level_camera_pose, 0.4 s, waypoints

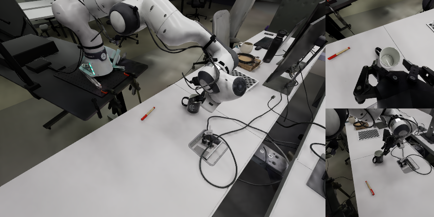R 204 572 608, -21 76 62, 95 1 31, 87. Camera 681, 0 73 68, 100 0 0
R551643402479576562595501531087

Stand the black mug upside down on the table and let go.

R551650406480577561595500531087
